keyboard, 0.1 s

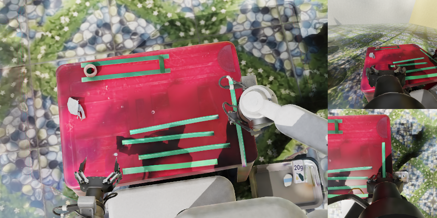R 238 1340 283, -2 100 4, 99 1 12, 27. L -186 1252 149, 2 60 80, 100 -2 -1, 88. Camera 1357, 0 97 23, 100 0 0

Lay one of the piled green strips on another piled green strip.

R> a1 f2 s1 x1
